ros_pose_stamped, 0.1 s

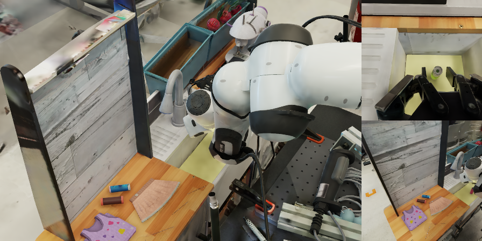R 594 -209 -51, 10 -61 -78, -99 -15 -1, 45. Camera -5 795 1050, 45 -58 -68, -79 -62 0
pose: {position: {x: 0.5940, y: -0.2094, z: -0.0510}, orientation: {x: 0.715, y: -0.618, z: 0.251, w: 0.211}}
gripper: {position: 0.0447}

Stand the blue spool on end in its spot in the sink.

pose: {position: {x: 0.5706, y: -0.2071, z: 0.0136}, orientation: {x: 0.720, y: -0.612, z: 0.249, w: 0.213}}
gripper: {position: 0.0450}
